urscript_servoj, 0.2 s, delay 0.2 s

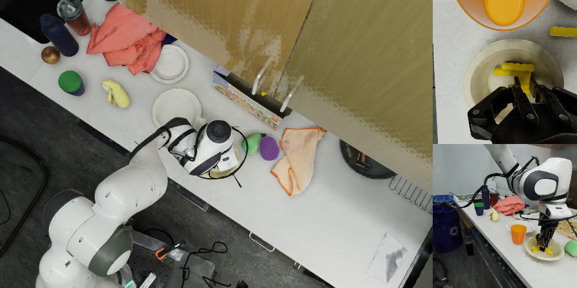R joints 2 20 -23 -121 13 140 62, 541 -198 16, 0 0 -100, 100 -1 0, 22. Camera 295 -286 1460, 19 7 -98, 36 -93 0
servoj([0.0394, 0.3567, -0.3941, -2.1191, 0.2214, 2.4425, 1.0798])
rq_move(191)

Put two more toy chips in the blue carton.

servoj([0.0629, 0.2802, -0.4254, -2.1328, 0.1714, 2.3815, 1.1073])
rq_move(255)
